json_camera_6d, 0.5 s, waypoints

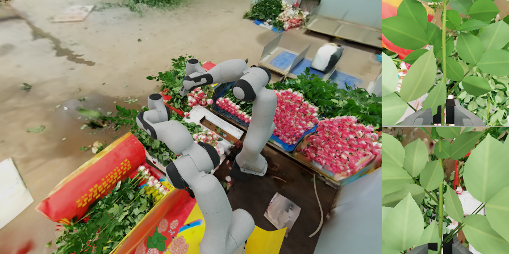R -14 -273 1343, -10 53 84, 59 -64 48, 5. L -228 0 1167, -12 59 80, 31 -74 59, 5. Camera 1251, 0 -61 -79
{"right": {"position": [-0.014, -0.273, 1.343], "rotation": [-0.798, -0.548, 0.251, 0.594, -0.644, 0.482], "gripper": 0.005}, "left": {"position": [-0.228, 0.000, 1.167], "rotation": [-0.944, -0.318, 0.090, 0.307, -0.743, 0.594], "gripper": 0.005}}

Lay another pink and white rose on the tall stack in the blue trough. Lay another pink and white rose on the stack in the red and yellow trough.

{"right": {"position": [0.189, -0.377, 1.343], "rotation": [-0.484, -0.769, 0.418, 0.873, -0.390, 0.293], "gripper": 0.003}, "left": {"position": [-0.303, 0.110, 1.071], "rotation": [-0.984, -0.008, -0.180, -0.105, -0.784, 0.612], "gripper": 0.003}}
